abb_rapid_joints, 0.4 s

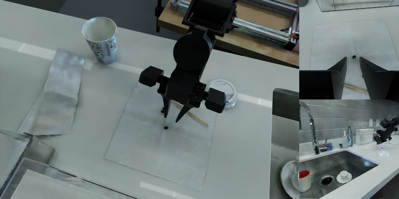R joints -26 129 123 -46 0 0, 523 -253 51, 55 -25 -80, -43 -90 0, 24. Camera 720 -320 516, -46 3 -89, 3 100 2
MoveAbsJ [-25.9,129.3,122.6,-46.4,-0.5,-0.4], vmax, fine, tool0;
g_MoveTo 23.6;

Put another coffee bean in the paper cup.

MoveAbsJ [-25.9,130.3,123.6,-46.4,-0.6,-0.6], vmax, fine, tool0;
g_MoveTo 23.8;
